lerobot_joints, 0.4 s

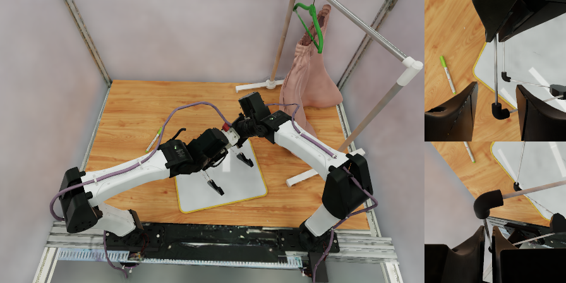R joints 35 93 77 -35 -19 82, 293 12 210, 29 61 -74, -53 -54 -66, 3. L joints -60 80 69 -41 -28 6, 242 59 213, 69 -24 -69, -64 -63 -43, 42. Camera -184 13 963, 53 2 -85, 3 -100 -1
{"right_j1.pos": 35.2, "right_j2.pos": 93.2, "right_j3.pos": 77.1, "right_j4.pos": -35.4, "right_j5.pos": -19.3, "right_j6.pos": 82.2, "right_grip.pos": 4, "left_j1.pos": -59.6, "left_j2.pos": 79.7, "left_j3.pos": 69.3, "left_j4.pos": -40.7, "left_j5.pos": -28.3, "left_j6.pos": 6.1, "left_grip.pos": 48}

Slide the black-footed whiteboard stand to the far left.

{"right_j1.pos": 35.2, "right_j2.pos": 93.2, "right_j3.pos": 77.1, "right_j4.pos": -35.4, "right_j5.pos": -19.3, "right_j6.pos": 82.2, "right_grip.pos": 0, "left_j1.pos": -59.3, "left_j2.pos": 81.3, "left_j3.pos": 68.9, "left_j4.pos": -37.3, "left_j5.pos": -28.4, "left_j6.pos": 6.8, "left_grip.pos": 43}
